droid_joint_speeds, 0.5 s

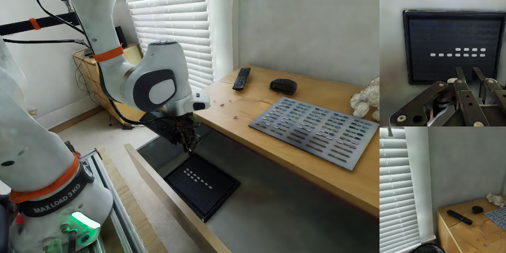R joints -6 11 1 -165 -16 177 5, 330 -2 -33, 0 -1 -100, -10 99 -1, 17. Camera 121 -403 407, 40 69 -60, 79 -60 -16

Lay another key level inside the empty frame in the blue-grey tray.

[0.22, 0.49, -0.13, 0.16, 0.11, 0.34, 0.00, 0.80]
